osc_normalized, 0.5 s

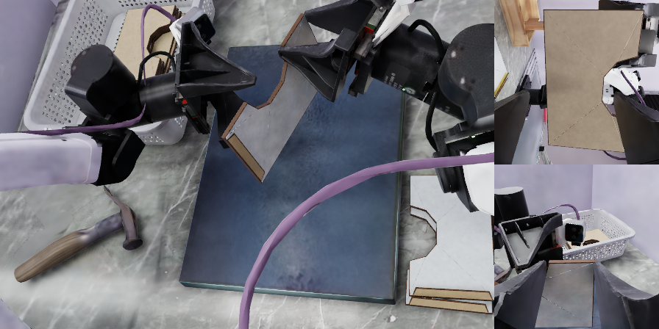R 362 -58 275, 41 87 27, 91 -42 -1, 48. L 330 10 202, 18 -98 2, 3 2 100, 85. Camera -19 -189 717, 43 33 -84, 13 -95 -30

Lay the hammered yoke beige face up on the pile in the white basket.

[0.003, 0.001, -0.003, -0.004, 0.004, -0.001, 0.90, 0.001, -0.019, -0.016, -0.061, 0.023, -0.001, -1.00]
